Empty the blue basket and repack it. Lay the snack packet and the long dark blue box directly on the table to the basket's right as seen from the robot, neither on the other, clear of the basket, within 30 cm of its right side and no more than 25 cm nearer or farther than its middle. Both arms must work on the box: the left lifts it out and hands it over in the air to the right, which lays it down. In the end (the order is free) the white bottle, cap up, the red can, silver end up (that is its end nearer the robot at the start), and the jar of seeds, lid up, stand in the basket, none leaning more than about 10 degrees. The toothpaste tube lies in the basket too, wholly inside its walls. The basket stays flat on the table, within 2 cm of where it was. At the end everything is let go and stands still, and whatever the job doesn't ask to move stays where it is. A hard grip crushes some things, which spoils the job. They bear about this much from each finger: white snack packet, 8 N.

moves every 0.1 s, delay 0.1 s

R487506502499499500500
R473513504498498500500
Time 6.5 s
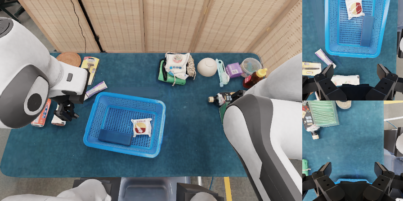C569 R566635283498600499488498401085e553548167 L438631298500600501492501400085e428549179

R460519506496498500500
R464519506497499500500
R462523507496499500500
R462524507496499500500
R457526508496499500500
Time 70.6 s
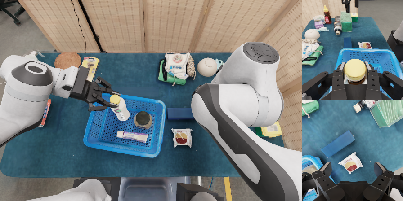C569 R554651301499600498583500444084e558541192 L467648307582557491490499400036e432540218

L500533499
L500523499
L500515499503500501490
L500509498503500501540
L500505498503499501540
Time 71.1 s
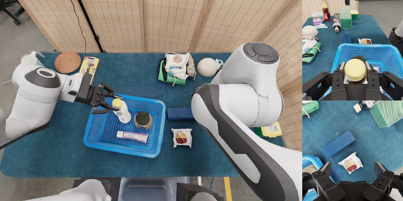C569 R554651301499600498583500444084e558541192 L467656307582556491490498401036e431541225

L500505498503499502540
L499505497503500502533
L498507496502500502524
L497507495501500502516
L498506495501500502507
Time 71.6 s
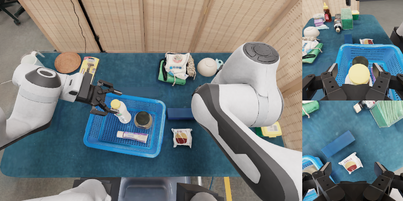C569 R554651301499600498583500444084e558541192 L468656308582556492490501400072e431541225

L498504496
L499502497
hold
hold
hold
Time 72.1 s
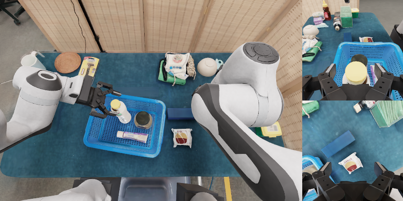C569 R554651301499600498583500444084e558541192 L467658307581558493491501400076e431540224

hold
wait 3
L484490502
L469479503
L456474504499498500500
L450472505497496499500
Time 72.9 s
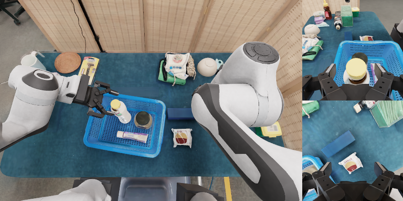C569 R554651301499600498583500444084e558541192 L463656307581558494491503400076e431540223

L456476504496495499500
L458484504494492499500
L458491505493489499500
L457496505492488499500
L454498506492486499500
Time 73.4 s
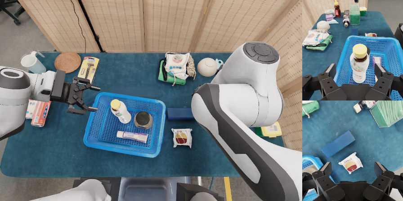C569 R554651301499600498583500444084e558541192 L446651310581559503502502400076e429540219

L451501507491485500500
L451503509491485500500
L449505510491484500500
L448508510491484501500
L449510510491484501500
